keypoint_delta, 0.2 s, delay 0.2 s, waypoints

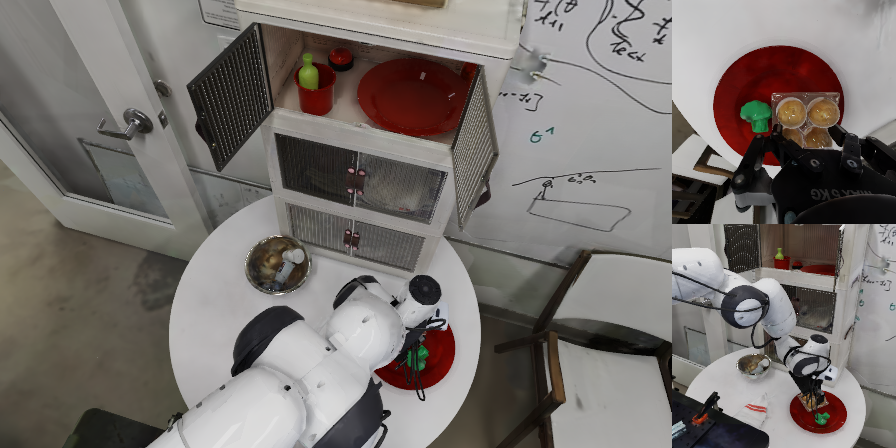R 180 1153 404, -1 100 9, -58 -8 81, 78. Camera 1224, 0 84 54, 100 0 0

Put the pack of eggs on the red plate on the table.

R509523507480496529527505463
